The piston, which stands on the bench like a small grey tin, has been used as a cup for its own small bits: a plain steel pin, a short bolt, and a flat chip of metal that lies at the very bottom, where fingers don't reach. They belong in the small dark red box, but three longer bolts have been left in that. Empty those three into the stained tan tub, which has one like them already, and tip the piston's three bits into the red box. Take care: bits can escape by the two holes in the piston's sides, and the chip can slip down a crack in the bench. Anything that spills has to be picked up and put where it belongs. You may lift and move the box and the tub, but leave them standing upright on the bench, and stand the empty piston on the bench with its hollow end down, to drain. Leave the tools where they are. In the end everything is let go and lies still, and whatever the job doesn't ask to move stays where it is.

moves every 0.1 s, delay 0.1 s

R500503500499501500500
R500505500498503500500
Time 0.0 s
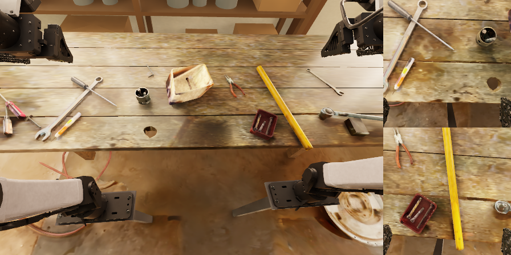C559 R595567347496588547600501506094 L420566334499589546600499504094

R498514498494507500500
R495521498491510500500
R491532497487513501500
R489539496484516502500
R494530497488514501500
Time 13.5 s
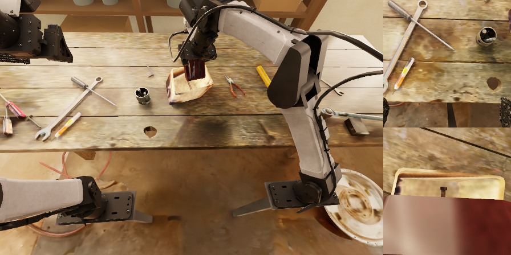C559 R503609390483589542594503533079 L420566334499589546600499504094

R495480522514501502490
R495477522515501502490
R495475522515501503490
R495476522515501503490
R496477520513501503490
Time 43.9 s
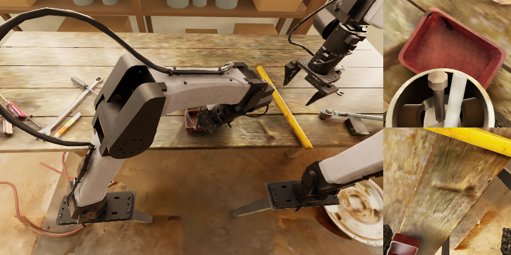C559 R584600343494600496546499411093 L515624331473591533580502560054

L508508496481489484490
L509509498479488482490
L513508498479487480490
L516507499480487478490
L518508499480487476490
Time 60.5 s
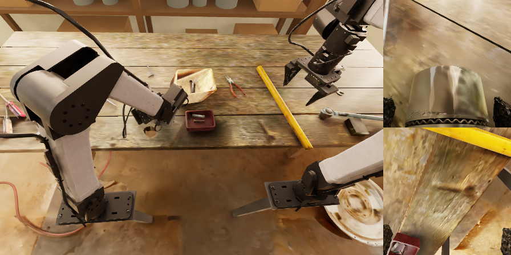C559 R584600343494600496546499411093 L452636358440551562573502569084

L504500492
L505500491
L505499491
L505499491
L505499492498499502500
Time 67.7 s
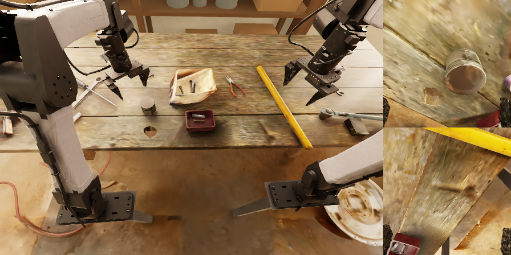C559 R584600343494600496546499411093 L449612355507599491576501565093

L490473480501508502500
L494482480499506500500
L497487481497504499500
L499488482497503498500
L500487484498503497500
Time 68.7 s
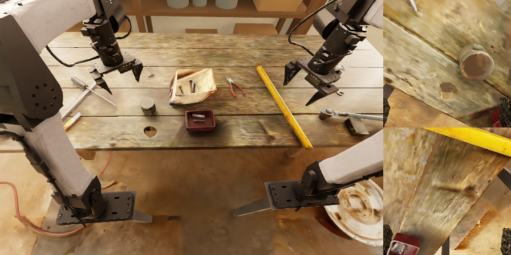C559 R584600343494600496546499411093 L446605351502600495580502559093

L502502498
L502502500
hold
hold
hold
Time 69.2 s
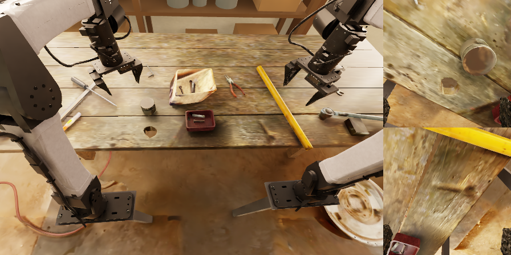C559 R584600343494600496546499411093 L446605350504600493581501559093

hold
hold
hold
hold
hold
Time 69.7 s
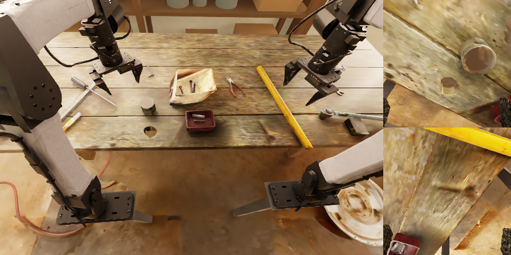C559 R584600343494600496546499411093 L446605350504600493581501559093

hold
hold
hold
hold
hold
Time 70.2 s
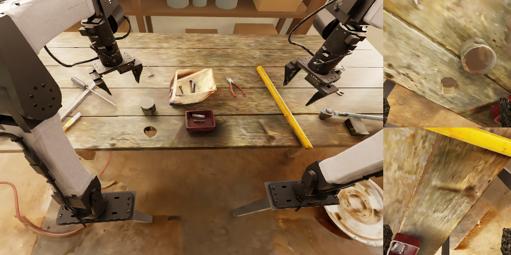C559 R584600343494600496546499411093 L446605350504600493581501559093

hold
hold
hold
hold
hold
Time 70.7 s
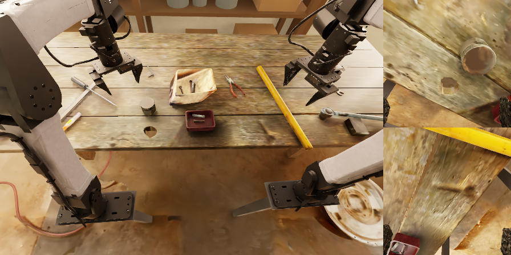C559 R584600343494600496546499411093 L446605350504600493581501559093

done
